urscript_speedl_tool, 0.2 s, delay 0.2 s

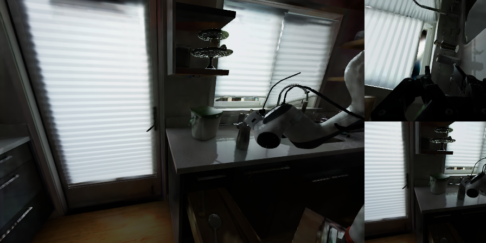R 471 190 732, 46 -2 89, 19 98 -8, 44. Camera 436, 1 29 96, 100 -2 0

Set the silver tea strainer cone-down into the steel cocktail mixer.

halt
